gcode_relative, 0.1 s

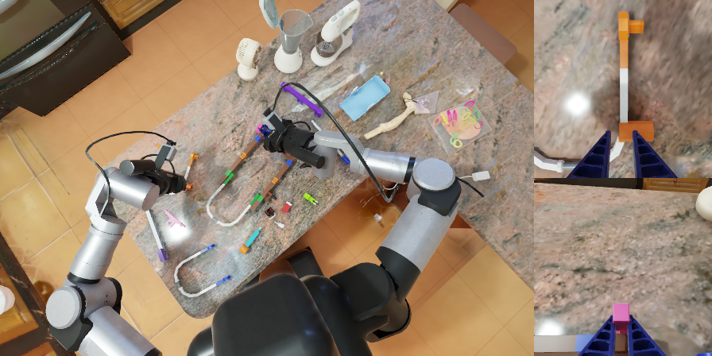R 528 -211 63, 74 38 -56, 44 -90 -4, 12. L 486 114 64, 21 -23 -95, -67 -74 3, 20. Camera 223 -84 960, 15 -7 -99, -43 -90 0

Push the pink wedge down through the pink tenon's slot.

T1 G91 G1 X-0.1 Y0.1 Z-2.0 A0.0 B0.0 C0.0 S0.0
T2 G91 G1 X0.0 Y0.0 Z0.0 A0.0 B0.0 C0.0 S20.6
